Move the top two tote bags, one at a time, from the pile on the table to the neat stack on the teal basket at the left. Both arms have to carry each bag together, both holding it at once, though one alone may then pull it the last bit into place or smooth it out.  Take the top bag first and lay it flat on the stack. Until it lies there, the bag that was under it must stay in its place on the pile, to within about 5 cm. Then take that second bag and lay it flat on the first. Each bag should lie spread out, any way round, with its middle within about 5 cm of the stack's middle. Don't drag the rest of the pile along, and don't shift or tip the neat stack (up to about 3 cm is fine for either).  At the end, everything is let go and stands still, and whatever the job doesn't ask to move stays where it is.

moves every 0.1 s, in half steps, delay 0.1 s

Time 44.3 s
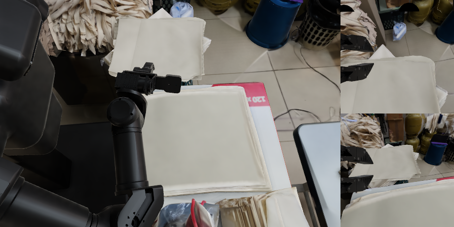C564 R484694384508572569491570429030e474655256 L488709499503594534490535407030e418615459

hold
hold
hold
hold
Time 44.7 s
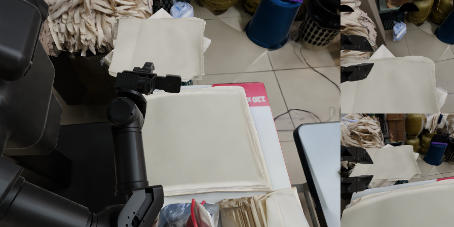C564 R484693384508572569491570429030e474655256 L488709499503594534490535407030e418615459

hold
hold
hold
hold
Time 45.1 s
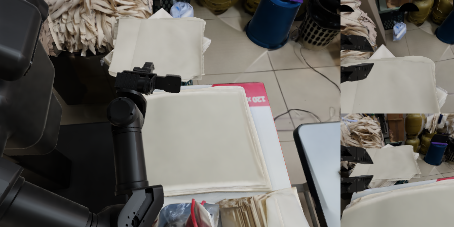C564 R483693384508572569491570429030e474655256 L488709499503594534490535407030e418615459

done
